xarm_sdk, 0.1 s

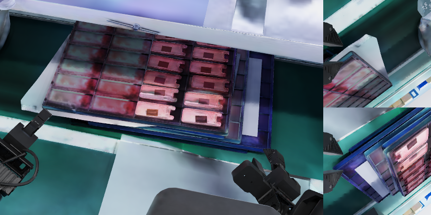R 460 -127 65, 79 16 -59, 56 -57 60, 29. L 435 445 98, 83 5 -55, 47 -60 65, 29. Camera -52 19 990, 55 12 -83, 22 -98 0
right.set_servo_cartesian([460.3, -127.3, 65.5, 134.7, -32.9, 73.3])
right.set_gripper_position(231)
left.set_servo_cartesian([435.3, 444.7, 98.4, 130.4, -31.4, 69.5])
left.set_gripper_position(229)

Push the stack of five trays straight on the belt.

right.set_servo_cartesian([467.1, -154.3, 76.4, 135.6, -30.0, 75.8])
right.set_gripper_position(237)
left.set_servo_cartesian([439.5, 484.0, 103.4, 131.8, -27.2, 72.4])
left.set_gripper_position(237)
